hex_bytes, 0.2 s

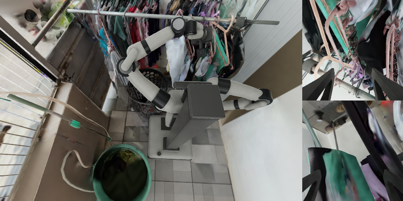R 387 978 574, 5 62 78, -86 -37 35, 89. L 288 485 622, 51 73 46, -86 45 24, 52. Camera 1606, -2 89 45, 100 2 0

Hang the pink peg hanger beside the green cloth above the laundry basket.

80080080080080080002C7F662F8977206F87EF6A8
